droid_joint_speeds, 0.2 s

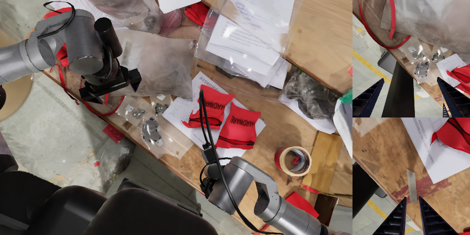R joints -41 -51 59 -134 -52 97 -55, 198 -157 48, 1 2 -100, 74 -67 -1, 25. L joints -48 70 -35 -113 89 95 -6, 303 231 164, -10 -10 -99, 71 -70 0, 102. Camera 198 -7 984, 14 6 -99, 41 -91 0

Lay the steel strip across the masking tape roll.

[-0.26, -0.03, 0.24, 0.08, -0.13, -0.11, 0.08, 0.74, 0.00, 0.00, 0.00, 0.00, 0.00, 0.00, 0.00, 0.00]
